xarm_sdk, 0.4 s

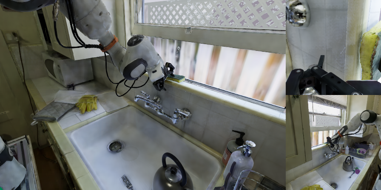R 764 -74 257, 69 2 -72, 72 3 70, 88. Camera 178 -534 570, 57 67 -47, 76 -65 1
arm.set_servo_cartesian([764.0, -73.6, 257.1, 136.0, 0.4, 91.7])
arm.set_gripper_position(850)

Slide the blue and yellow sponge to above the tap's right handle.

arm.set_servo_cartesian([756.9, -165.3, 233.9, 138.1, 0.2, 92.6])
